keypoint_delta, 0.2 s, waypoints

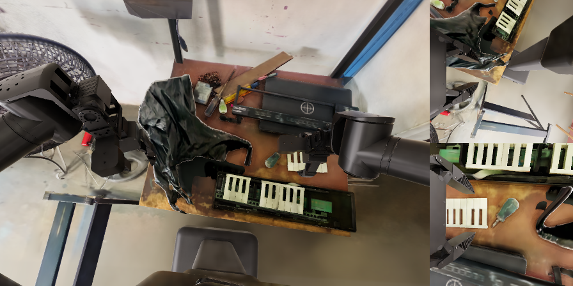R 304 704 166, 0 100 0, 5 0 100, 94. L -209 555 117, 9 94 -33, -96 0 -26, 58. Camera 717, 0 95 31, 100 0 0

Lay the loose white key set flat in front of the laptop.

R503465497502499500502500500 L500501501496499498505499500
